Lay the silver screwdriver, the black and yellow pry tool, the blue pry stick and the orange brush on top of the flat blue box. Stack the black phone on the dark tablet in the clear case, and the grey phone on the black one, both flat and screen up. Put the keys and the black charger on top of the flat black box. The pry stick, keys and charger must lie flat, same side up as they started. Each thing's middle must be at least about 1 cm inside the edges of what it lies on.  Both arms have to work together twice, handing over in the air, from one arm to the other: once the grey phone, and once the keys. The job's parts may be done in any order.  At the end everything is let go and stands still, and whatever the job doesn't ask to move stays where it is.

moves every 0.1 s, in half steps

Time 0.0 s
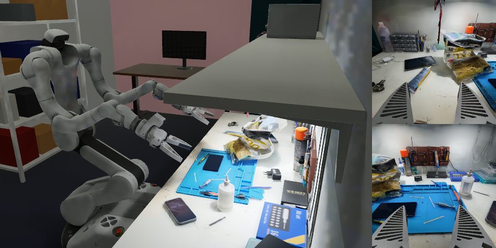C520 R500648564586544473470500405119e353627622 L535648679587543475472501404119e387628735 E500530

R479506521501490504460 L486504523501496502463 B500500502 E500502
R461508542502478508460 L472506546499492503462
R430518570502464514460 L452518582500486506482
R408524589502454518465 L438524603500484508500
R396528591498452521475 L430526612502482508500
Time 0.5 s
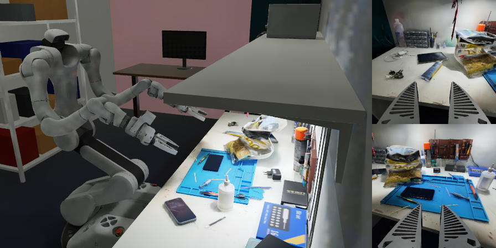C520 R486650580585553499498501400042e343630611 L526649697587546484482500402080e377632738 E500530

R394528590496452522495 L428528612502482508500
R394528591496450522500 L426528613501482510500
R396528589494450521500 L427526615501482510500
R395528587491452519500 L428524612500482508500
R395528587489452520500 L428526610500482508500
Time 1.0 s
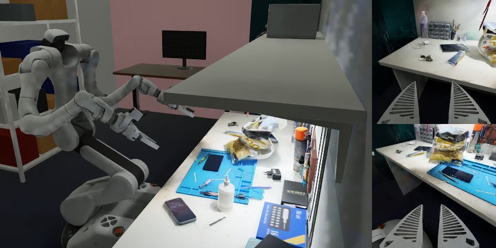C520 R460656606567567531541501409039e329626589 L509654727586551498498500400080e362636743 E500530

R396526589489450518500 L428526610500484508500
R400520588488450516500 L428524610500484508500
R401516587486450515500 L429524608499482509500
R403514587485450513500e498448440 L430524605499482509500
R410512582484454509500e507450450 L430524604499484509500
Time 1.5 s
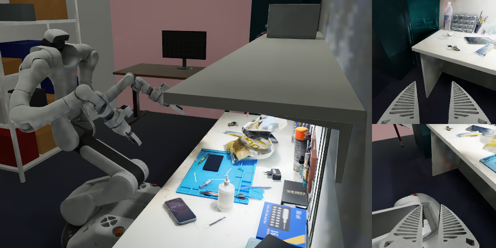C520 R433663631538579547577502436039e326616575 L491659757581557512515500401080e348636747 E500530

R416508574483456507500 L428522606499484509500
R438502557489466505500 L433520600499484509500
R466498533492478500500 L439520592498486507500
R488498514496488499500 L456516566497490505500
R499496503 L467512544499494504500
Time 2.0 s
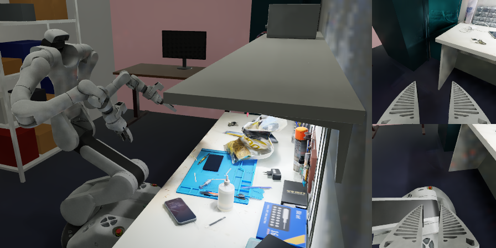C520 R420664642524584549589501455039e329610570 L477663780576562522527500404080e340636750 E500530

L484506517
L495502504
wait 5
B505499500
B510498500
B515498500
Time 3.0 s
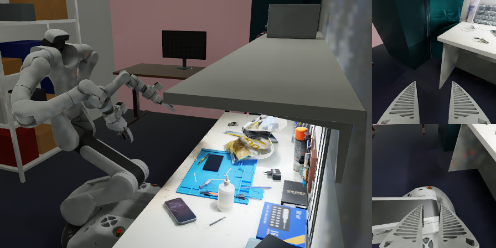C520 R421664642524584548589501455039e330610569 L476663781575562522528501404080e340635750 E500530

B518497500
B520496500
B521495500
B521495500
B521495500
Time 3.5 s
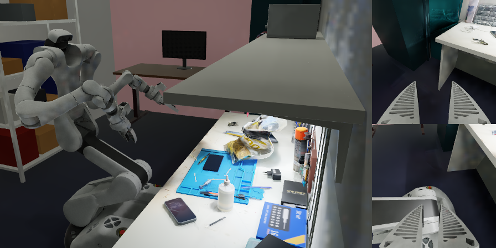C520 R427664639524584548589501455039e335610567 L482663779575562522528501404080e345635748 E500530

B521495500
B521495500
B521495500
B521494500
B522494500
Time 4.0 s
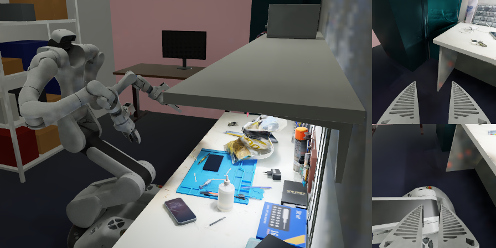C520 R432664637524584548589501455039e340610564 L487663776575562522528501404080e350635745 E500530

B522494500
B522495500
B522495500
B521495500
B521495500
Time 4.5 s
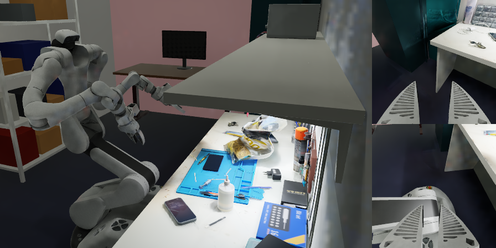C520 R438664634524584548589501455039e346610561 L493663773575562522528501404080e356635743 E500530

B521495500
B521495500
B521495500
B521495500
B521495500
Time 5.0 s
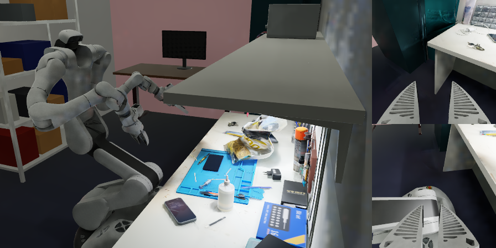C520 R444664631524584548589501455039e352610559 L499663770575562522528501404080e362635740 E500530

B521494500
B521494500
B521494500
B522495500
B522495500
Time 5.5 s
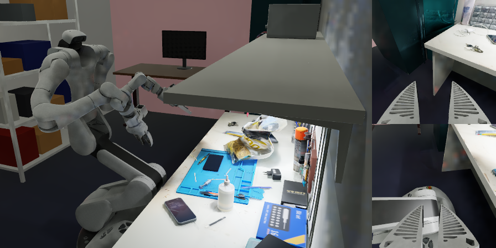C520 R449664628524584548589501455039e357610556 L504663768575562522528501404080e367635737 E500530

B522495500
B521495500
B521495500
B521495500
B521495500
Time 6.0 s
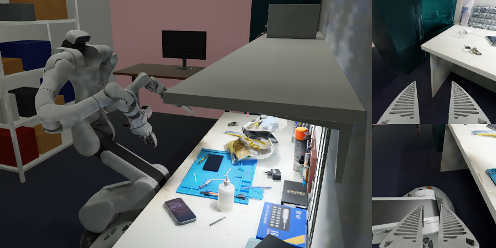C520 R455664625524584548589501455039e363610553 L510663765575562522528501404080e373635734 E500530

B521495500
B521495500
B521494500
B521494500
B522494500
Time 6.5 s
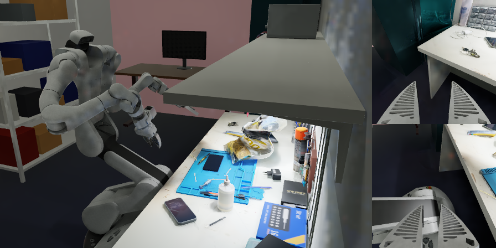C520 R460664623524584548589501455039e369610550 L515663762575562522528501404080e379635731 E500530

B522495500
B522495500
B521495500
B521495500
B521495500
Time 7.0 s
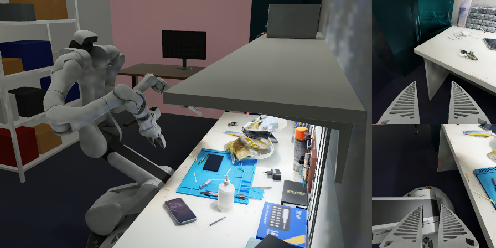C520 R466664620524584548589501455039e374610548 L521663759575562522528501404080e384635729 E500530

B521495500
B521495500
B521495500
B521495500
B522494500
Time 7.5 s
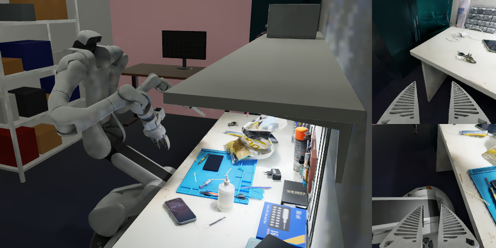C520 R472664617524584548589501455039e380610545 L527663757575562522528501404080e390635726 E500530

B522494500
B522494500
B521495500
B521495500
B521495500
